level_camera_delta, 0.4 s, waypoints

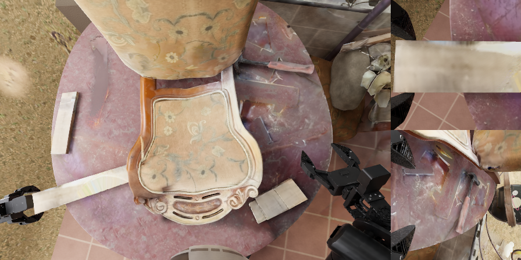R 354 703 71, -18 60 78, 97 -2 24, 92. L -696 874 -139, 5 100 3, 29 1 -96, 83. Camera 890, -6 98 18, 100 6 0

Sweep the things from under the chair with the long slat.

L510502500500500500458
